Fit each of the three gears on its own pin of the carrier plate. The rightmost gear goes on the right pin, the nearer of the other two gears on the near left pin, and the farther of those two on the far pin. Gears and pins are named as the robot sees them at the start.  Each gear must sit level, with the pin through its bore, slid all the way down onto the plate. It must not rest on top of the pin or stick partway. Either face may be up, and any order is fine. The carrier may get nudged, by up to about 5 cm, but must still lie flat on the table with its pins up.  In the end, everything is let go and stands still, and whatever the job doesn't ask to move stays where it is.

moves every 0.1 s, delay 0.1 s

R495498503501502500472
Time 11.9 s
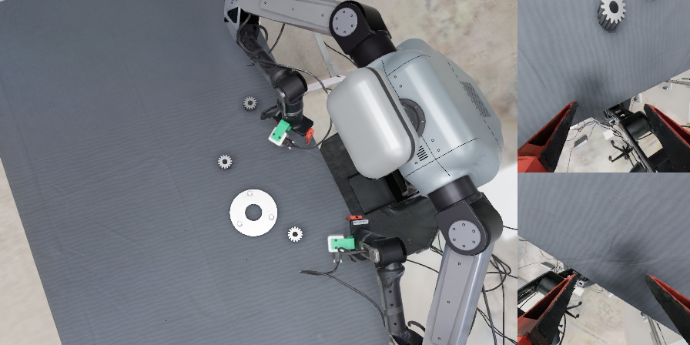C576 R528838365509598481420518558091 L563834292479594529494470595090

R492495506502504500471
R489494507502504501483
R488494508502504501500
R488494508502505501500
R487493509502505501500
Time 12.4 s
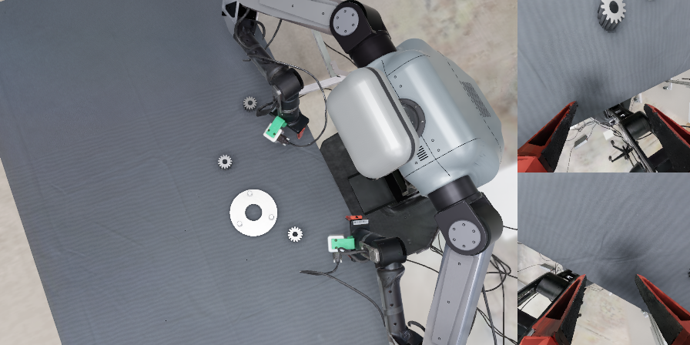C576 R524837368508598484423516562063 L563834292479594529494470595090

R487494509502505501500
R490495507501504501500
R490496507501504501500
R489496507502505500500
R487496509502505500500
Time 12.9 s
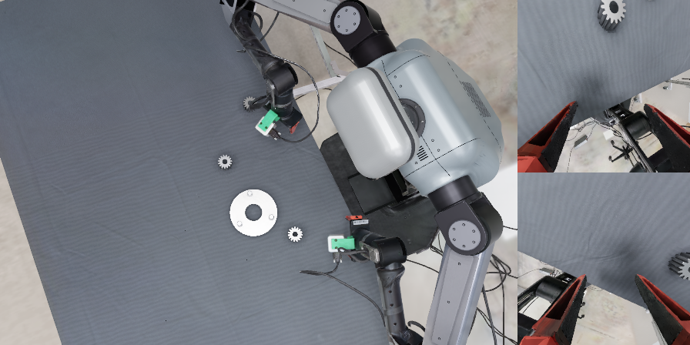C576 R519835372506599487428513568063 L563834292479594529494470595090

R486496509502505501500
R489497507502504501500
R489498507502504501500
R488498508502505501500
R487498509502506501500
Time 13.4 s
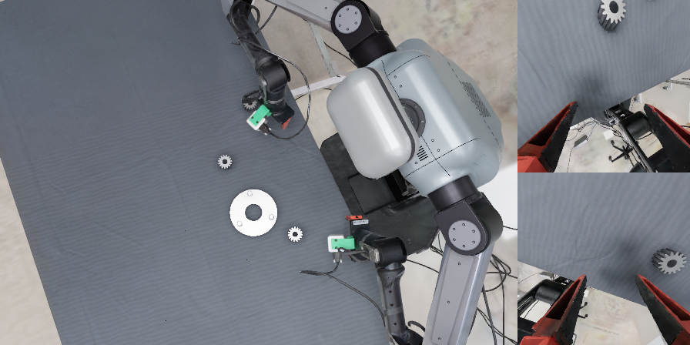C576 R514833376504599490432510573063 L563834292479594529494470595090

R487498509502505501500
R489499507502504500500
R489499507502504500500
R488499508501505501500
R487499509502505501500
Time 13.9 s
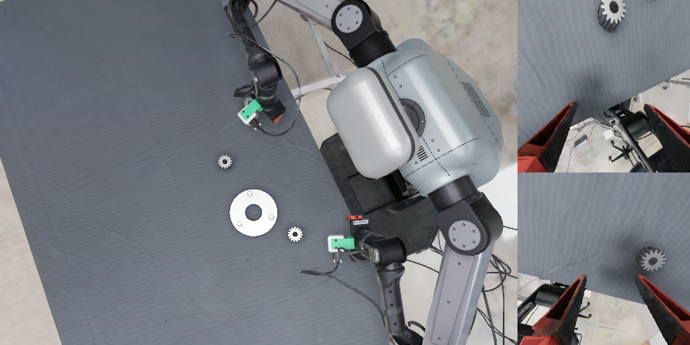C576 R508833379503600494438507578063 L563834292479594529494470595090

R487499510502505501500
R490499506501504501500
R490499507502504501500
R489499507502504500500
R488499508502504500500
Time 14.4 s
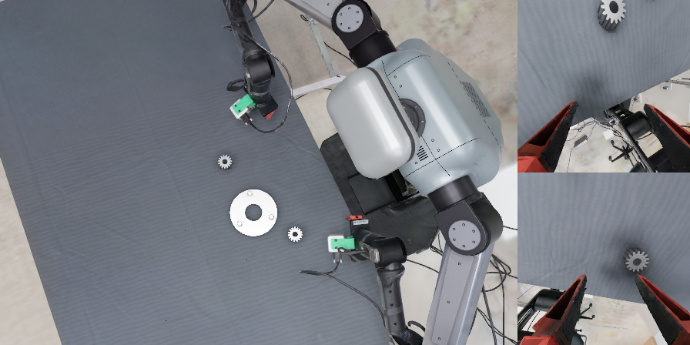C576 R504833383501600496443504582063 L563834292479594529494470595090

R489499508502504501500
R490499507501504501500
R494499504
R494499504
R494499504500501500500
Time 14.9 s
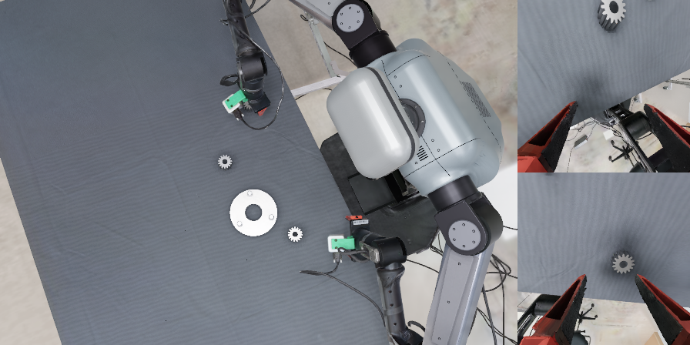C576 R498833386500600499448501586063 L563834292479594529494470595090

R493500505501502500500
R494500504
R494500503
R495499503500502500500
R497499502
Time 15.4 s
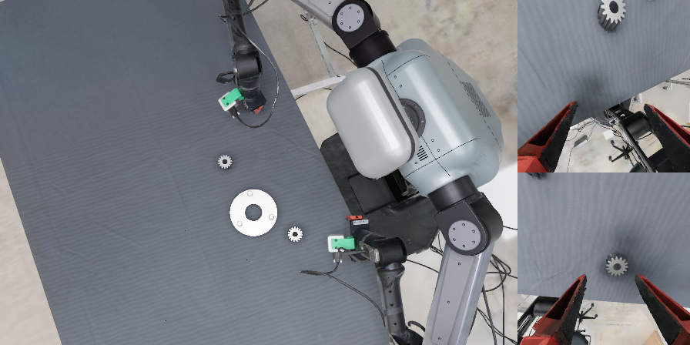C576 R496833388500600500449500586063 L563834292479594529494470595090

R497500502
R497501502
R496501503
R497501502
R497501503
